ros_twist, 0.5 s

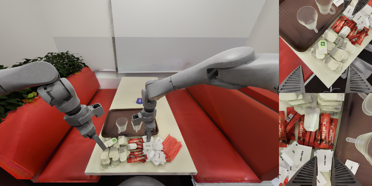R 331 -28 36, 0 0 -100, 97 23 0, 40. L 234 243 142, 15 -15 -98, -71 -70 0, 119. Base. Camera -115 25 637, 87 0 -50, 0 -100 1

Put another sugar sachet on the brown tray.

right_twist: {linear: {x: -0.002, y: -0.002, z: 0.014}, angular: {x: -0.01, y: 0.00, z: 0.01}}
right_gripper: {position: 0.036}
left_twist: {linear: {x: 0.000, y: 0.000, z: 0.000}, angular: {x: 0.00, y: 0.00, z: 0.00}}
left_gripper: {position: 0.119}
cmd_vel: {linear: {x: 0.000, y: 0.000}, angular: {z: 0.000}}
